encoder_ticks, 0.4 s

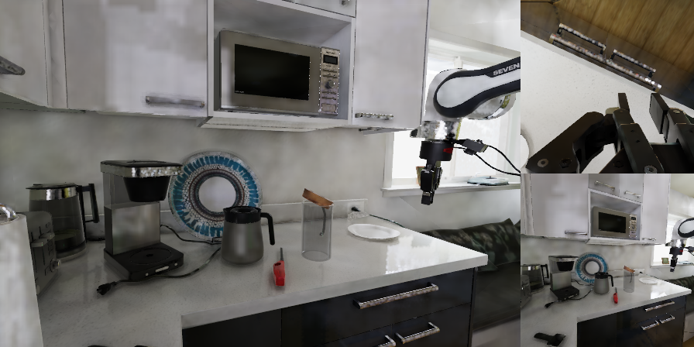R joints 6 -28 -5 -127 -1 106 -23, 437 1 250, 9 2 -100, -40 91 -2, 27. Camera -58 701 376, 93 -35 -8, -35 -94 1
2113,1730,1993,599,2032,3255,1784,27

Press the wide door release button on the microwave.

2154,1769,2017,735,1935,3373,1612,0
